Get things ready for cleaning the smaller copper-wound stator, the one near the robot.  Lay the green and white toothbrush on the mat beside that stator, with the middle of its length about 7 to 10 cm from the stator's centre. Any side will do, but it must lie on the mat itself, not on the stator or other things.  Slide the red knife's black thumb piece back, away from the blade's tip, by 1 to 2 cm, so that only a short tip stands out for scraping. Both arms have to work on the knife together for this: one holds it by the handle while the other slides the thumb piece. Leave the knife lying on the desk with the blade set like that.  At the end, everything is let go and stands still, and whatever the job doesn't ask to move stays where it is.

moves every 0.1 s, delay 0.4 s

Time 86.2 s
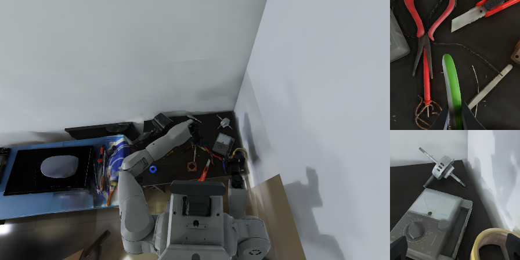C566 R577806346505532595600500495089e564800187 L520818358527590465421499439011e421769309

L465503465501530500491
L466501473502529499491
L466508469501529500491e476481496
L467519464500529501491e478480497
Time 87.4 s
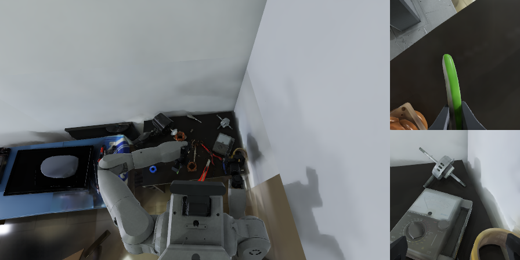C566 R577806346505532595600500495089e564800187 L483829322480591463412500547011e396754305

L503511496e504500504
L501506495499501500523e502497504
L500501500500501500523
L501499503500501500519
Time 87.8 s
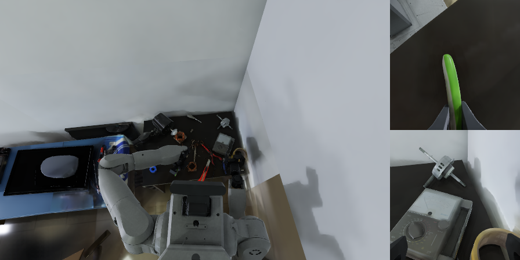C566 R577806346505532595600500495089e564800187 L481839322478591465414499551011e396755305

hold
hold
hold
hold
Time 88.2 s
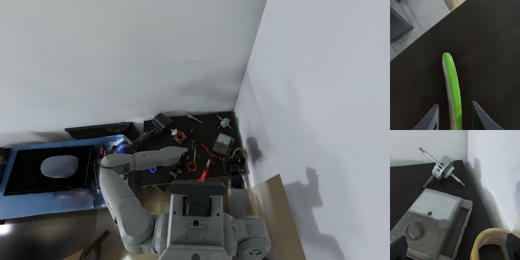C566 R577806346505532595600500495089e564800187 L481842319477590463414499552031e397755306

hold
hold
hold
hold
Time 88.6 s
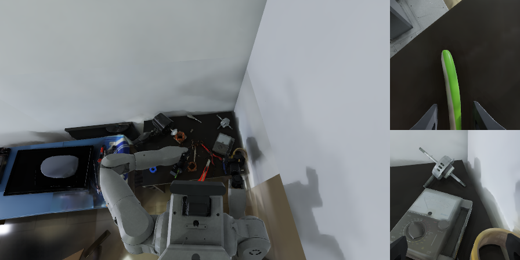C566 R577806346505532595600500495089e564800187 L481842320477590464415499552032e397755306

hold
L501491500501499499500
L503481499
L516478496509498496500
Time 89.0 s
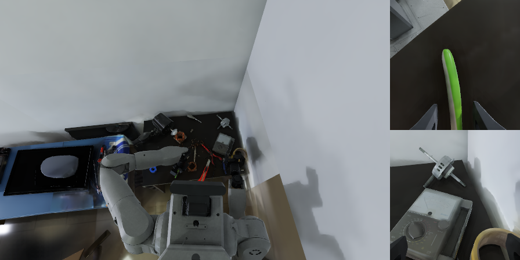C566 R577806346505532595600500495089e564800187 L481842320477590464415500552032e397755306

L527481496517497493500
L537486489521497489508
L540494477519497489508
L542497476520497489508
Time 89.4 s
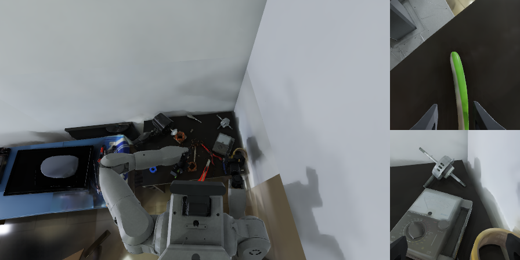C566 R577806346505532595600500495089e564800187 L483838319479591466415500552032e397754306

L545495480522497488505
L549492483523497487507
L550492480522497487505e519540476
L545494481519497488506e521541474
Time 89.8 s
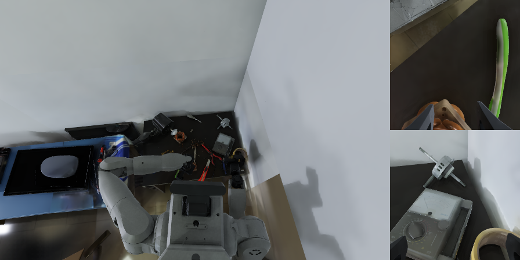C566 R577806346505532595600500495089e564800187 L497832317493600494412497547039e396759302

L542496481519497489500e521540472
L533497482514497491500
L525498483508499494500
L511499492504499497500
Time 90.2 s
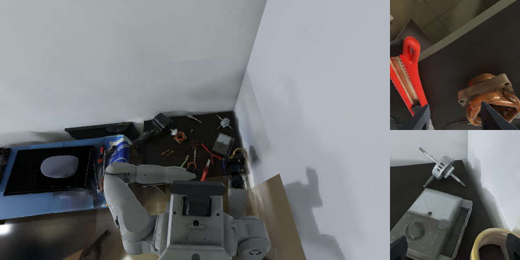C566 R577806346505532595600500495089e564800187 L514828313509596525410497543047e401769296

L503497502503499499500e502506493
L499500502e499504493
L498501500
L497503497
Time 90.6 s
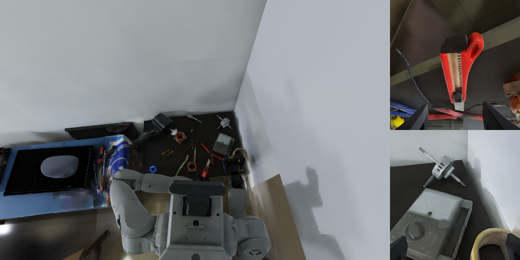C566 R577806346505532595600500495089e564800187 L526828306519589541409500541049e407780289

L498502499
hold
hold
hold
